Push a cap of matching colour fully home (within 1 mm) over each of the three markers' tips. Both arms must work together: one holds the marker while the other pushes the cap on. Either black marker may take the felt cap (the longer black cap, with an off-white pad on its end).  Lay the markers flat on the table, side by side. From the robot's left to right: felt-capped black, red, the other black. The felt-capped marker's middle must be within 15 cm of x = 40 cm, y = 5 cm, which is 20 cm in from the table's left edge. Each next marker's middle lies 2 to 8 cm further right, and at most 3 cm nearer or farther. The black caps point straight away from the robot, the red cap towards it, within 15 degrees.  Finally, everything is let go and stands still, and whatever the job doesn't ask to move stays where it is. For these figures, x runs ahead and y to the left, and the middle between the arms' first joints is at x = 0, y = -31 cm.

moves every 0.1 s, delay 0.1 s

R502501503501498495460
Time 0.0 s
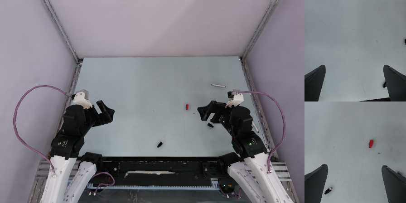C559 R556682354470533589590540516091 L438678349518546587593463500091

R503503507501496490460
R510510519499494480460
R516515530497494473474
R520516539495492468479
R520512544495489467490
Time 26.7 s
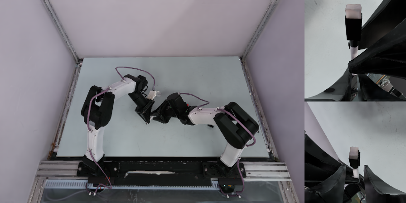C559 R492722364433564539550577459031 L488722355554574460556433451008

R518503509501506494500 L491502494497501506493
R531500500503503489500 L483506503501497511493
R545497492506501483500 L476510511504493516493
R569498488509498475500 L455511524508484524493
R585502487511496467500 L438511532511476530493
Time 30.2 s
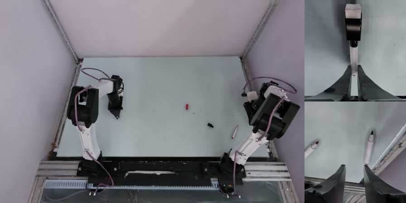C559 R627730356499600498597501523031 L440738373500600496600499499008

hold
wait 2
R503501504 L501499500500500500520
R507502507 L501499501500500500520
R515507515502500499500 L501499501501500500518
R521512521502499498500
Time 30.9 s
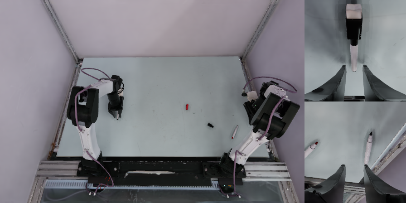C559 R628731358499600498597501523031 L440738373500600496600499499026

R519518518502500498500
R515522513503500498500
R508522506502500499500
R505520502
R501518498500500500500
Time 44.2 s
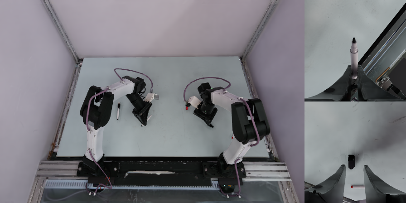C559 R569736360500600500556500583031 L484724353550576459560435452008

R502519491498502500500
R501512494
R501509494
R501507495
R501507494
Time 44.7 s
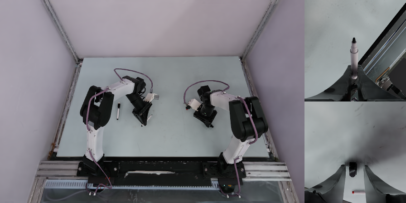C559 R570739359501600499556500583031 L484724353550576459560435452008

R502507494
R502507494
R502506494499502500469
R501504497499502500469
R500504495498501500479
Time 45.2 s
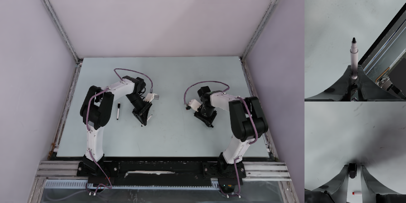C559 R570740359501600500557499582012 L484724353550576459560435452008

R500504495498501501489
R500504495498501501489
R500504495498500501489
R500499495
R500495495
R501491491496500500490
R501488487494500500490
R497476491497506501490
R491465496500511502490
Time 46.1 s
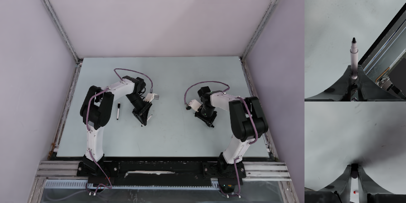C559 R571739356502600496559502581012 L484724353550576459560435452008

R472459513510526507490
R455456529518539512490
R436462537522550519490
R423468539523556525490
R415471543521559532490
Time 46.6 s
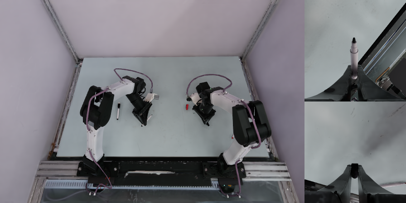C559 R559731360494599509587501550012 L484724353550576459560435452008

R411469547521560538490
R410467548517559544490
R409465547514557549490
R409462545509553554490
R410460544506550558490
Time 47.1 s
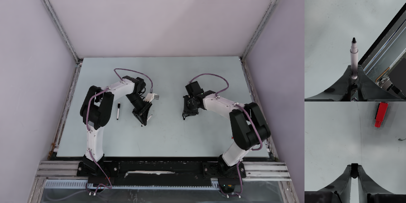C559 R530728370471589536592536486012 L484724353550576459560435452008

R416465538502543556490
R422472532498536552490
R435483518497523540490
R446488508498512529490
R458483501502504519490
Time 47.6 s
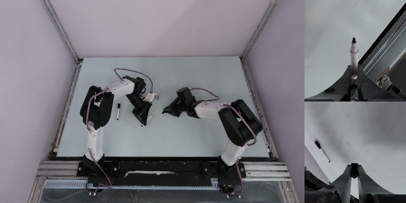C559 R508729375451573547553568450012 L484724353550576459560435452008

R465480499505499513490
R473478500506497509490
R479480501506497507490
R485483503506497505490
R487484504506497504490
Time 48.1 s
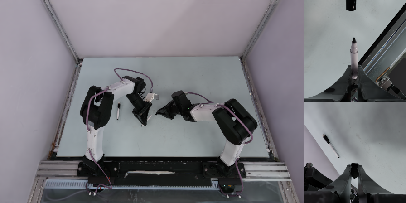C559 R501728373446570547547572449012 L484724353550576459560435452008

R488484504506497504490
R488485504505497504490
R488485504506497504490
R488485504506497504490
R489486504505498503490
R492488504504498503490
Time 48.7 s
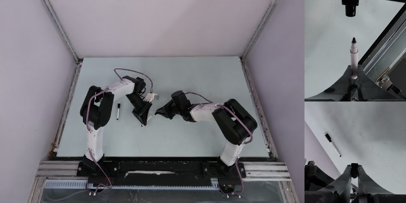C559 R500727373444568547547573451012 L484724353550576459560435452008

R495490505503499502490
R497491505503500501490
R497492505
R499494504
R500496502
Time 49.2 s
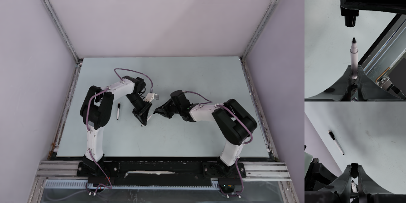C559 R498725374442566548546575453012 L484724353550576459560435452008

R501498501
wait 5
R500498499
R500497498
R500498498
R501499498499499500490
